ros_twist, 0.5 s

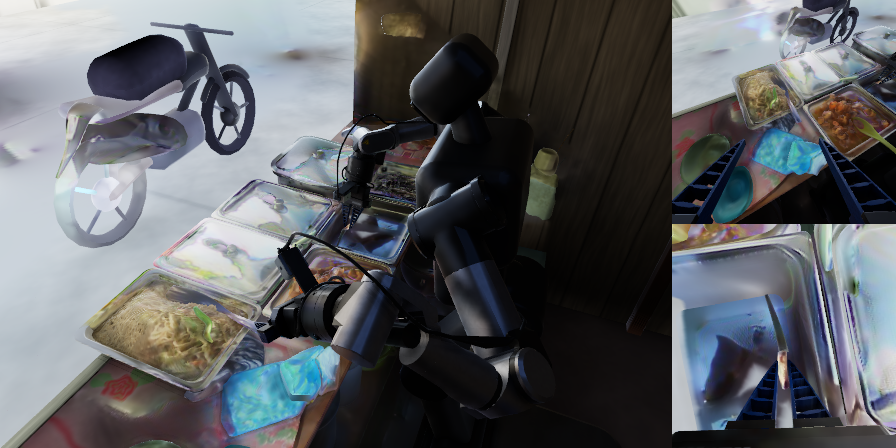R 379 -229 40, 5 34 -94, 99 -14 1, 13. L 247 405 290, 75 -32 -57, -42 -91 -4, 101. Camera -99 923 926, 34 -74 -58, -91 -41 0

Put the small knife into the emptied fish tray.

right_twist: {linear: {x: -0.002, y: 0.000, z: -0.024}, angular: {x: -0.01, y: 0.01, z: 0.00}}
right_gripper: {position: 0.029}
left_twist: {linear: {x: 0.000, y: 0.000, z: 0.000}, angular: {x: 0.00, y: 0.00, z: 0.00}}
left_gripper: {position: 0.101}
